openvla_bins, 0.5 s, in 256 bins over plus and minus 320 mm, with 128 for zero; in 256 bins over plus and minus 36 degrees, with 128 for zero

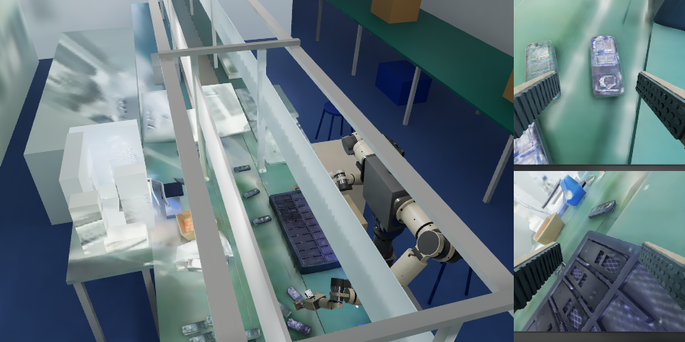R 221 109 2630, -87 32 38, 42 4 91, 76. L 216 623 2049, -37 20 91, 85 -32 42, 76. Camera 1777, 0 -80 -60

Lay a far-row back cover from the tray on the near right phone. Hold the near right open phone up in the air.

125 134 110 13 199 162 255 128 128 128 128 128 128 255
